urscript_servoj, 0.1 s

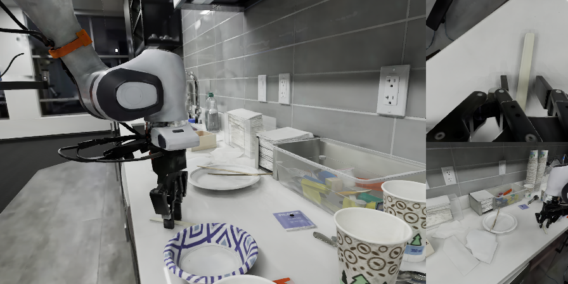R joints 1 -1 -7 -151 -2 150 52, 422 -46 12, -2 -1 -100, 84 55 -2, 38. Camera 142 -521 302, 63 74 -22, 76 -65 -4
servoj([0.0177, -0.0107, -0.1290, -2.6341, -0.0303, 2.6185, 0.9054])
rq_move(146)

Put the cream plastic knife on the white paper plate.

servoj([0.0226, -0.0090, -0.1238, -2.6571, -0.0081, 2.6607, 0.9230])
rq_move(255)
